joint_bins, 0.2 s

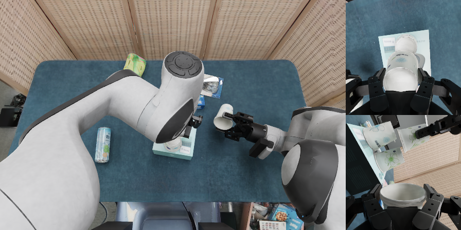R joints -5 33 -24 -132 88 76 81, 482 -223 159, 32 95 1, 32 -12 94, 72. L joints -19 3 -15 -125 0 127 118, 446 -54 243, -1 -1 -100, 29 96 -2, 55. Camera 237 -29 857, 36 -1 -93, 1 -100 1

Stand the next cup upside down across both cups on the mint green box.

127 134 129 131 129 128 197 216 128 128 128 128 129 127 127 165
